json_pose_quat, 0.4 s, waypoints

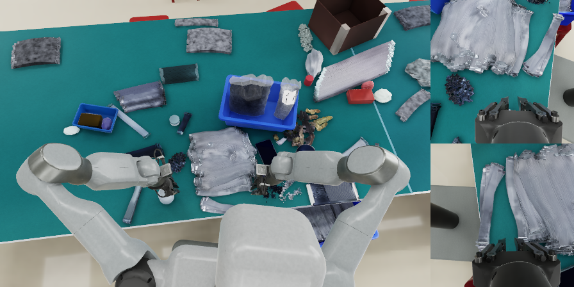R 412 -95 76, -2 26 -97, 100 9 0, 21. L 377 216 111, 16 -31 -94, -91 -42 -2, 21. Camera -41 44 1384, 45 3 -89, 10 -100 2
{"right": {"position": [0.412, -0.095, 0.076], "rotation": [0.097, -0.669, -0.732, -0.089], "gripper": 0.021}, "left": {"position": [0.377, 0.216, 0.111], "rotation": [0.088, 0.828, -0.532, 0.152], "gripper": 0.021}}

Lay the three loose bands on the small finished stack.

{"right": {"position": [0.431, -0.079, 0.059], "rotation": [0.093, -0.652, -0.748, -0.078], "gripper": 0.020}, "left": {"position": [0.393, 0.173, 0.097], "rotation": [0.088, 0.756, -0.640, 0.107], "gripper": 0.020}}
